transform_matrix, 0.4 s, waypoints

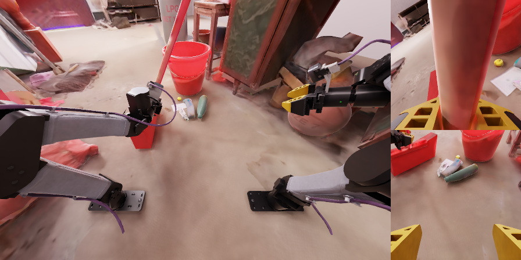R 274 -325 295, 56 68 -47, 77 -64 -1, 70. L 416 214 198, 98 8 -19, -1 -89 -45, 23. Camera -77 9 549, 63 -1 -78, 0 -100 1
right matrix: 0.313 0.767 0.561 0.274 0.354 -0.642 0.680 -0.325 0.881 -0.014 -0.472 0.295; gripper: 0.070
left matrix: 0.204 -0.010 0.979 0.416 -0.445 -0.891 0.084 0.214 0.872 -0.453 -0.186 0.198; gripper: 0.023

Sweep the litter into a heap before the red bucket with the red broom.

right matrix: 0.314 0.767 0.560 0.274 0.354 -0.642 0.680 -0.324 0.881 -0.015 -0.473 0.295
left matrix: 0.210 -0.005 0.978 0.415 -0.446 -0.891 0.091 0.215 0.870 -0.455 -0.189 0.198; gripper: 0.062
